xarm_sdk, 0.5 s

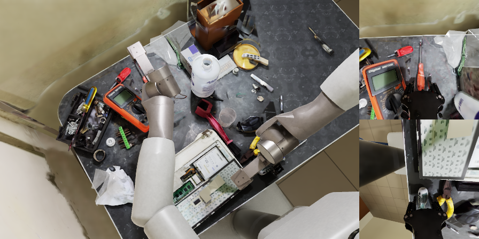R 195 -103 23, -20 -11 -97, 98 3 -21, 42. L 640 92 36, 41 0 -91, 0 -100 0, 42. Camera 261 194 985, 23 -13 -97, -53 -85 -1
right.set_servo_cartesian([195.0, -102.9, 23.2, -168.0, 6.0, 93.1])
right.set_gripper_position(508)
left.set_servo_cartesian([640.4, 92.1, 35.7, 179.8, -23.9, -0.1])
left.set_gripper_position(503)

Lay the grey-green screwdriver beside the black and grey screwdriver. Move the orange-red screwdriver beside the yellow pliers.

right.set_servo_cartesian([193.1, -103.9, 16.3, -168.0, 6.0, 93.1])
right.set_gripper_position(134)
left.set_servo_cartesian([645.7, 92.1, 22.1, 180.0, -23.8, -0.1])
left.set_gripper_position(85)
